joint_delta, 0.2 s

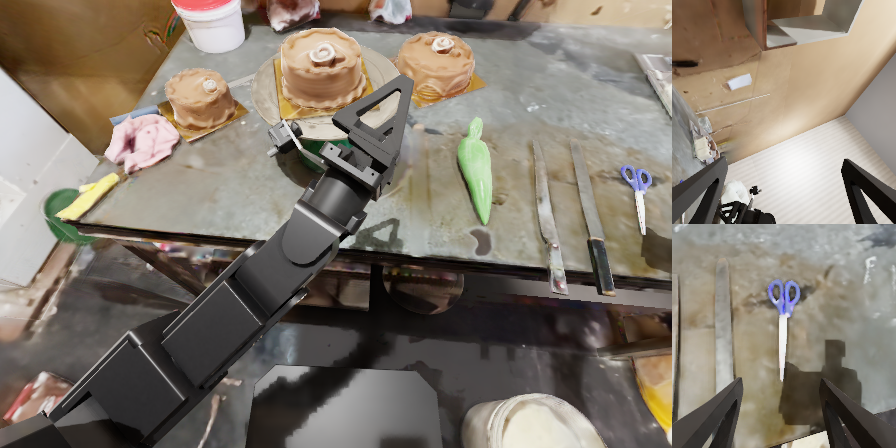R joints 5 50 -13 -98 -48 -17 60, 506 -542 129, 61 -22 -76, -33 -94 0, 58. L joints 11 -13 -43 117 92 2 13, 488 -29 294, 73 -52 44, -45 11 89, 89. Torso joints 20. Base. Camera 222 24 511, 49 2 -87, 4 -100 0

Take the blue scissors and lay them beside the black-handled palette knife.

done
